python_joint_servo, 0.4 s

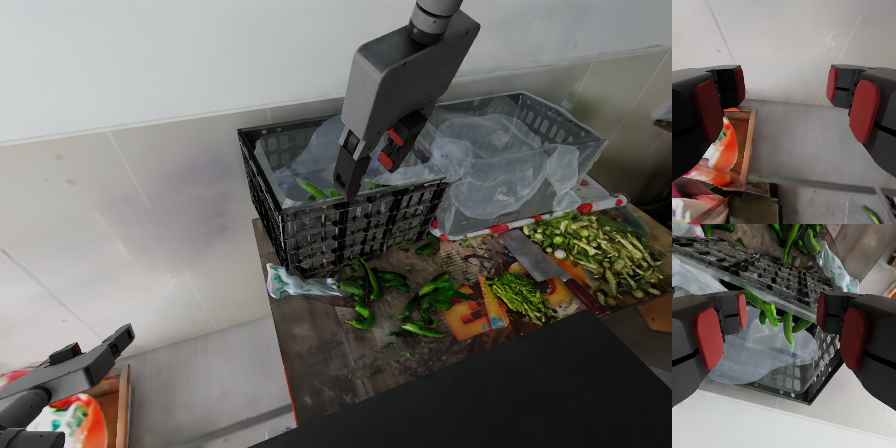R joints 55 88 125 70 148 -64 14, 581 -253 332, 34 2 -94, -33 94 -10, 97. L joints -82 -90 106 -97 23 45 -29, 704 437 -128, 74 4 -68, 4 -100 -2, 106. Torso joints 499. Base. Head -20 46. Camera 133 -20 706, 66 -24 -71, -34 -94 0
right.servo_j([0.955, 1.529, 2.182, 1.218, 2.580, -1.124, 0.250])
right.gripper.move(0.097)
left.servo_j([-1.434, -1.577, 1.850, -1.693, 0.394, 0.794, -0.501])
left.gripper.move(0.106)
torso.move(0.499)
base.move(0.000, 0.000, 0.000)
head.move(-0.351, 0.798)

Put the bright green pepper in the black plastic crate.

right.servo_j([1.080, 1.487, 2.220, 1.375, 2.572, -1.119, 0.320])
right.gripper.move(0.106)
head.move(-0.350, 0.797)
